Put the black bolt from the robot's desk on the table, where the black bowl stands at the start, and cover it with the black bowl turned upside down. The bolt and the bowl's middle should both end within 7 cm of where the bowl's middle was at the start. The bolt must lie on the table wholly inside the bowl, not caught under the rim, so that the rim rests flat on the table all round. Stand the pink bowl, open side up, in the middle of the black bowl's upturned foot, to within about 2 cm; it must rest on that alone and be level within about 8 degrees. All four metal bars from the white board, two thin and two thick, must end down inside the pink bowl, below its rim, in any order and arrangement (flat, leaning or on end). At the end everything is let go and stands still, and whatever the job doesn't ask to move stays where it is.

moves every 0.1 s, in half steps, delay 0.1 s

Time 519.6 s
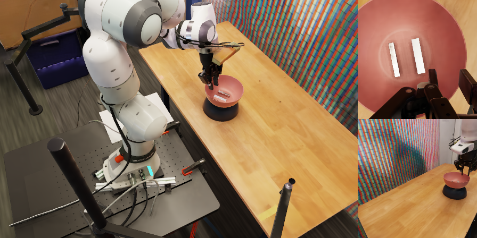C552 R536727474520595476431496428027e467601407

R429480500490544496500
R416490502489552496500
R410492505489554494500
R410498507487554494505
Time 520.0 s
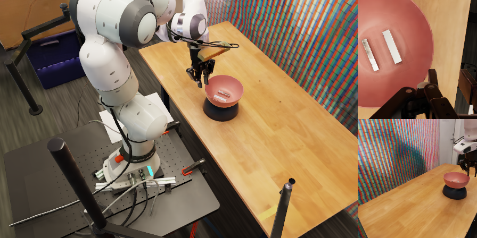C552 R524726473514594468417493445027e463601406

R410504505487554494505
R414510505487554494505
R414516505487556494500
R416522506487556494500
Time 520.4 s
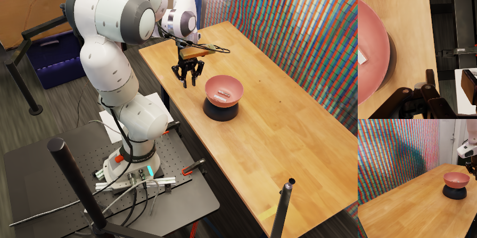C552 R510727472506592461406492468033e462601407

R416526506485556495500
R416532506485554495500
R416534506485554495500
R416538504485554495500
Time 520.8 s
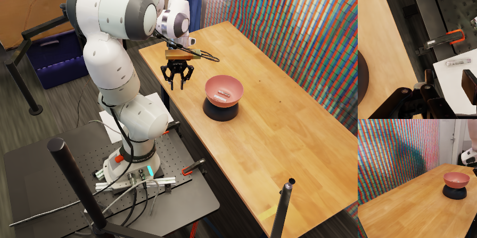C552 R497731472496590456401492493033e463601410

R416542502485556495500
R416548495483556495500
R416552491483554493500
R440540496487540494500
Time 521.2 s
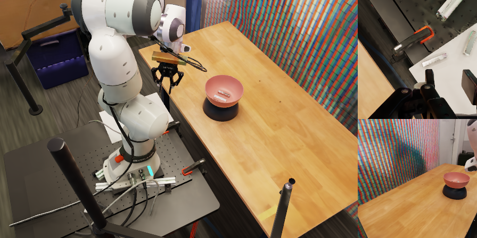C552 R484737471484587453402492520033e466601414

R444544496489538492500
R448546497491536492500
R452544496491534492500
R457544492491530494500
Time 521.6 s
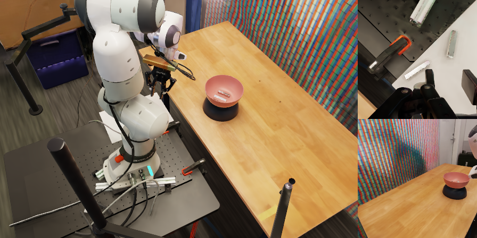C552 R476743469477585453407494536033e467602418

R463542493493526495500
R468538494493524495500
R472534495493520495500
R480526499495516493500
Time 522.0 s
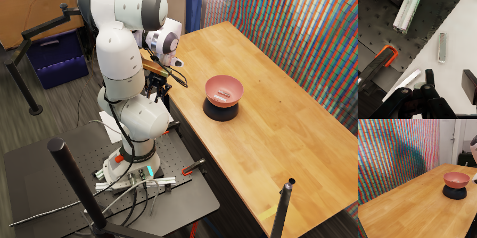C552 R472747468472584454411496546033e469602420

R484524499495512493500
R486522500495512493500
R484524497495512495500
R484524497495512495500
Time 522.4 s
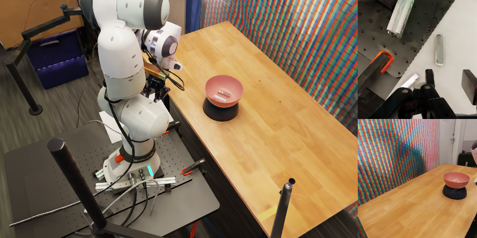C552 R470749467470584454414497550033e470603421

R484526497495512495500
R488522498497510495500
R490516500497508495500
R491512503497506495500
